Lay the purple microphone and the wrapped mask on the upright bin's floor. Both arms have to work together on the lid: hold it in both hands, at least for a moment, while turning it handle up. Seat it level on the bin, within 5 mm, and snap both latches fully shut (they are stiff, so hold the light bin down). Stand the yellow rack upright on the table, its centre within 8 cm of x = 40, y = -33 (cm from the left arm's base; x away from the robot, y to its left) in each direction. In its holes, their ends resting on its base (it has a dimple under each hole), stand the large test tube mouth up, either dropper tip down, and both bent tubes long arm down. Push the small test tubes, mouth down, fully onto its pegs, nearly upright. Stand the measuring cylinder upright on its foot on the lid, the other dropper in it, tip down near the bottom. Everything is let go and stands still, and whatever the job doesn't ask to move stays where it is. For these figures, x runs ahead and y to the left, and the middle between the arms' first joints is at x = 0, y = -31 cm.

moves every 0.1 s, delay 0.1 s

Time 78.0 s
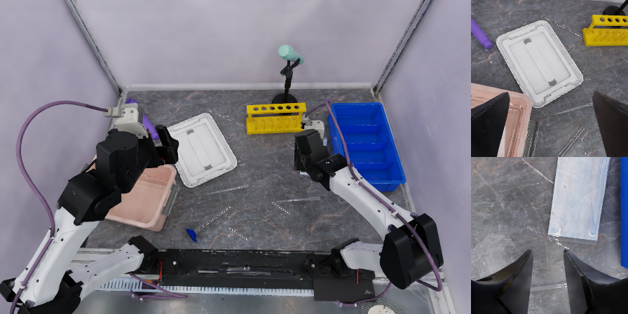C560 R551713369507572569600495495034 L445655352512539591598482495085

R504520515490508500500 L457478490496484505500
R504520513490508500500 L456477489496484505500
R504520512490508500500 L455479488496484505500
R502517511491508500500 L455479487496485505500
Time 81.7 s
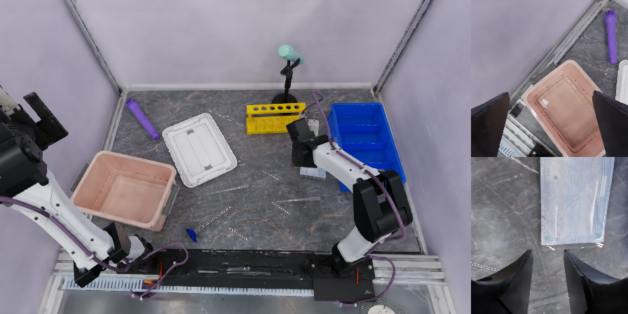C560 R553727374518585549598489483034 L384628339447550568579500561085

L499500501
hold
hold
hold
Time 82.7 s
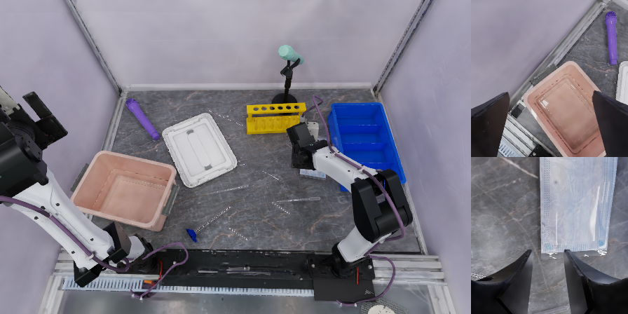C560 R554732375519582553598489482034 L384628340446549568579500562085

R499513506509499500500
R499512505508499500500
R499514501506499499500
R499514500504499499500
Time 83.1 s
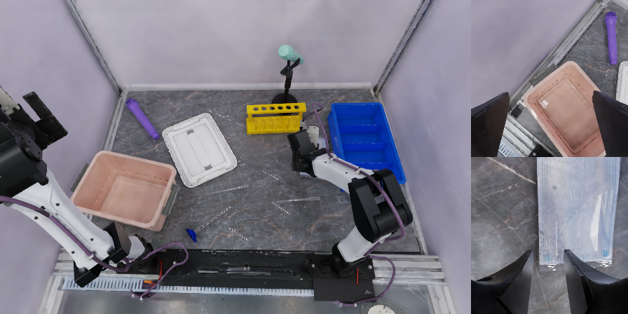C560 R555736376520578559598490481034 L384628340446549568579500562085

R498514499
R498516497
R498515496
R498514495
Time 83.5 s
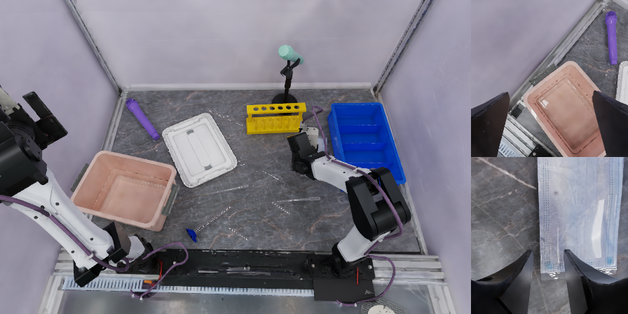C560 R555738378520576561598490481034 L383628340446550568579500562085

R499511494
R499510493
R499509493
R499509493
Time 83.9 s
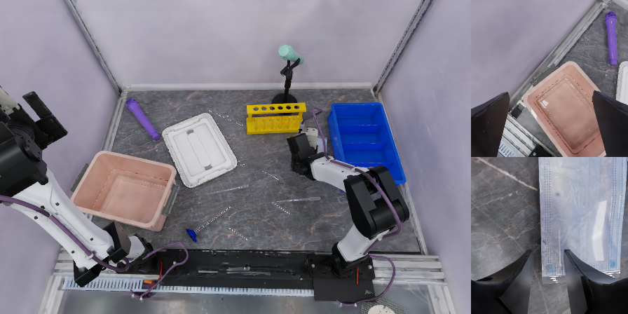C560 R555739378520576562598490480034 L383628340446549568579500562085

R499509493
R499509492
R499508493
R500505496
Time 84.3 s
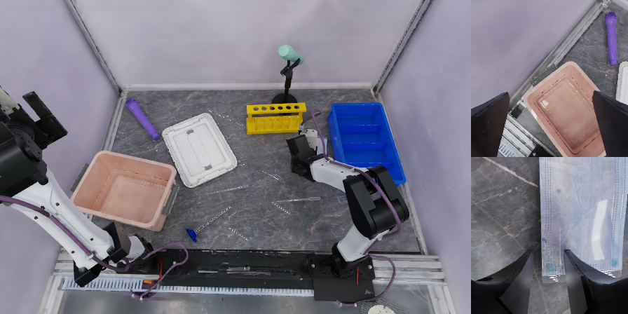C560 R555740377520576562598490481034 L383628340446549569579500562085

R500503497
R500503497
R500502497
R500502497
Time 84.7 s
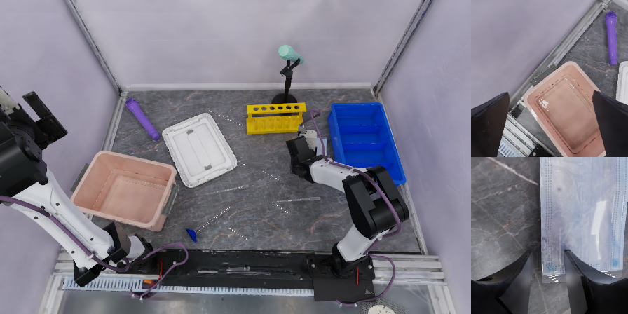C560 R555740377520576562598489482034 L384628340446549568579500562085

R500502497
R500502497
R500502497
R500502497
R500502497
R500502497
R500502497
R500502497
R500502498
R500502498
R500502498
R500502498
R500502498
R500502498
R500502498
R501502498
R501502498
R501502498
R501503499
R501503499
R501503500499500500466
R501503500499500500466
R498504501499499502477
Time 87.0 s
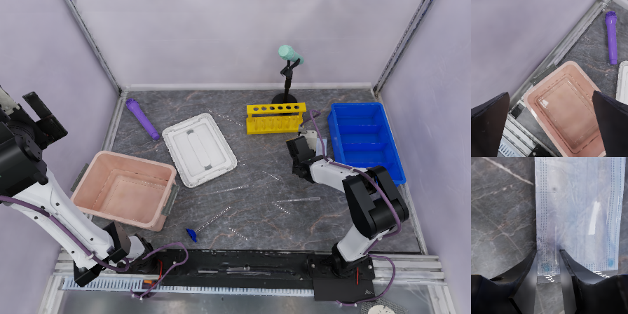C560 R555740377521575562598488482016 L384628340446550568579500562085

R501505498498500500492
R502505498498501500492
R501505498498500500492
R502505498
R502505498
R502505499
R502505499
R501505499
R501505498
R501505498
R501505498
R501505498
R501505498
R500500500500500500492
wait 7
R500495500
R499490499
R498477498
R496463498
R494449498
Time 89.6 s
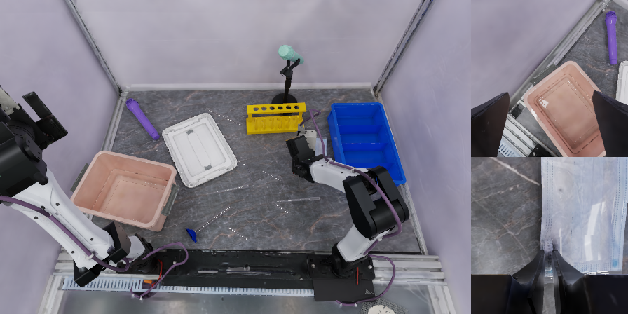C560 R555740376520577561598488483009 L384628340446550568579500562085

R491437504505501502492
R489426512510502503492
R489422514511502504492
R490422512511503503492
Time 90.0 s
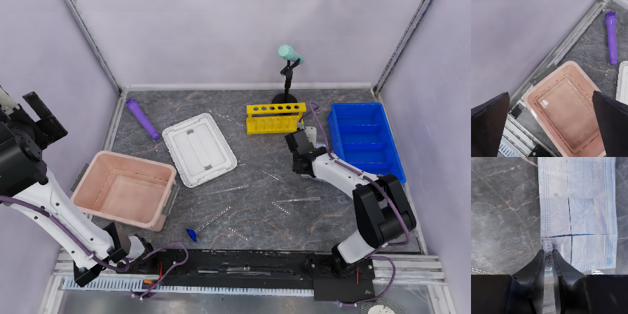C560 R553730372520581556598486486009 L384628340446550568579500562085

R490421509510503503492
R490418506510503502492
R490414504510503502492
R487414502511502503492
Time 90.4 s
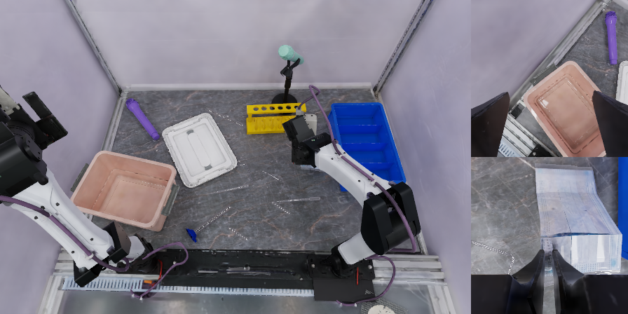C560 R550714372518581556598487487009 L384628340446550568579500562085

R484416500512501503492
R471425498513497504492
R460433497514493506492
R456443499514491507492
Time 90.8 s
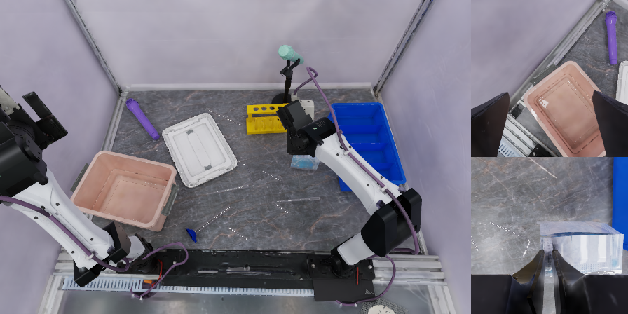C560 R542695370512580558599490493009 L384628340446550568579500562085

R456451503514491507492
R458455507514491508492
R456456508514491509492
R454455508514490510492
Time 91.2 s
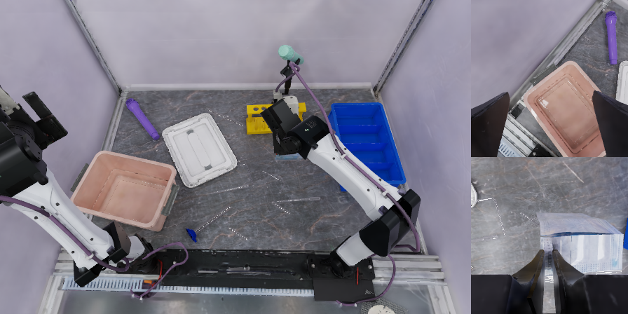C560 R529687367502578563600493506009 L384628340446550568579500562085

R453453508514489511492
R452452507515488511492
R452453506515488511492
R452453506515488512492
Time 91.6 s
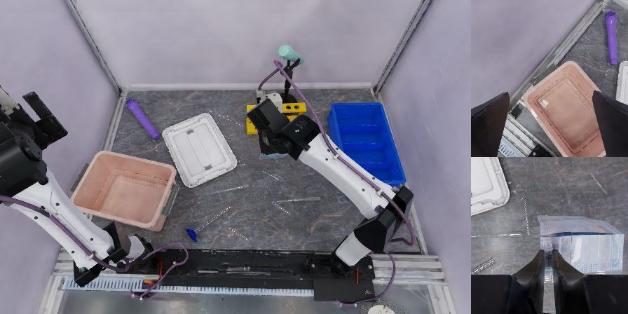C560 R516682365490576565598497518009 L384628340446550568579500562085

R449451507516487513492
R447449508516486514492
R448448508517487515492
R446447507517486516492
